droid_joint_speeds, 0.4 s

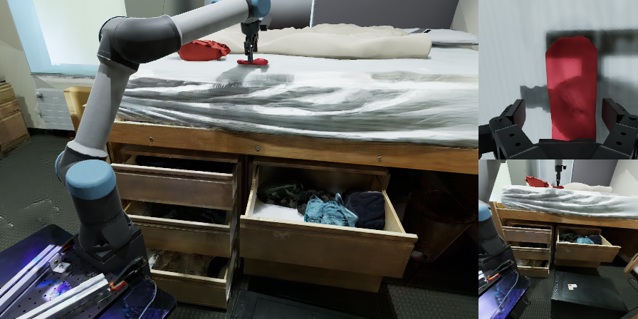R joints -197 -60 47 -98 -78 61, 795 -54 1242, 39 10 -91, -89 -22 -40, 73. Camera -354 -686 1432, 75 46 -48, 52 -85 0

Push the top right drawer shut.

[-0.02, -0.01, -0.10, 0.13, 0.01, -0.01, 0.00]
